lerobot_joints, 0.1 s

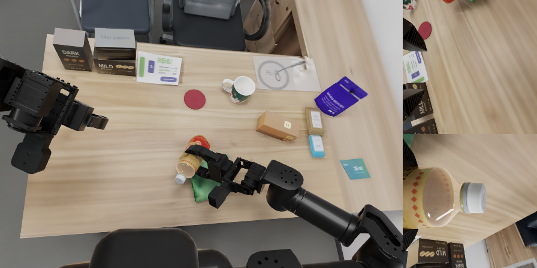R joints -56 -92 85 -135 11 -4 14, 346 -155 107, 43 69 -58, 56 30 77, 76. L joints -112 48 -86 -102 -1 -62 -81, 412 122 315, 30 -19 -94, 47 88 -2, 54. Camera 151 -3 946, 31 -22 -92, -8 -97 21
{"right_j1.pos": -55.7, "right_j2.pos": -91.9, "right_j3.pos": 84.8, "right_j4.pos": -135.5, "right_j5.pos": 10.8, "right_j6.pos": -4.5, "right_j7.pos": 14.1, "right_grip.pos": 80, "left_j1.pos": -112.4, "left_j2.pos": 47.6, "left_j3.pos": -85.5, "left_j4.pos": -102.1, "left_j5.pos": -1.4, "left_j6.pos": -61.9, "left_j7.pos": -80.9, "left_grip.pos": 57}

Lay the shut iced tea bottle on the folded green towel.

{"right_j1.pos": -55.9, "right_j2.pos": -94.2, "right_j3.pos": 84.5, "right_j4.pos": -135.9, "right_j5.pos": 13.8, "right_j6.pos": -6.0, "right_j7.pos": 15.4, "right_grip.pos": 36, "left_j1.pos": -112.4, "left_j2.pos": 47.6, "left_j3.pos": -85.5, "left_j4.pos": -102.1, "left_j5.pos": -1.4, "left_j6.pos": -61.9, "left_j7.pos": -80.9, "left_grip.pos": 58}
